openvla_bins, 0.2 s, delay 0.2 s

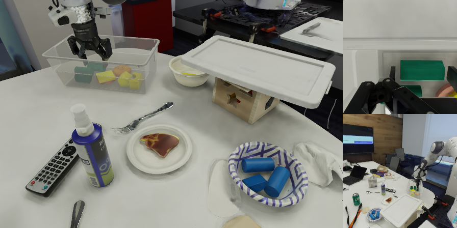R -274 -181 801, 2 69 72, 98 12 -14, 74. Camera 405, 0 -76 -65

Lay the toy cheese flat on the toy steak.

128 119 121 128 128 128 214
